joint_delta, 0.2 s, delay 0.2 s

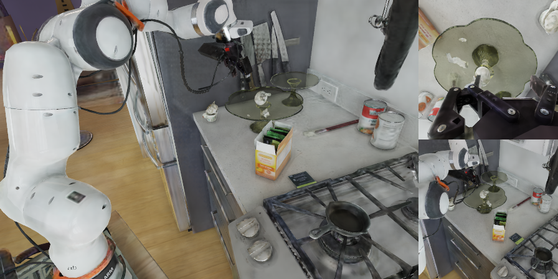R joints 25 21 -12 -85 -4 120 28, 714 157 217, 25 -8 -96, 22 97 -2, 85. Camera 38 -491 576, 50 67 -55, 75 -65 -10

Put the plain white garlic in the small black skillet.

R463522501545530482440500
